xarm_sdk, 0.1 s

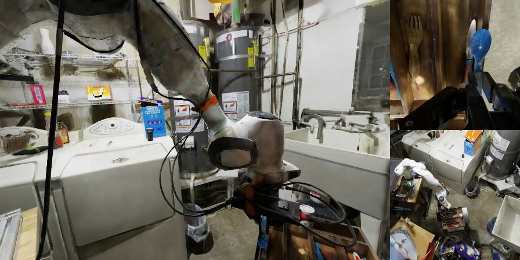R 591 -309 -128, 17 4 -99, -27 96 0, 11. Camera 180 -468 244, 68 71 -17, 71 -70 -6
arm.set_servo_cartesian([590.9, -309.3, -127.8, -179.9, 9.9, -164.3])
arm.set_gripper_position(114)

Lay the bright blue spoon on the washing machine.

arm.set_servo_cartesian([582.7, -305.4, -118.7, -180.1, 9.7, -164.2])
arm.set_gripper_position(0)
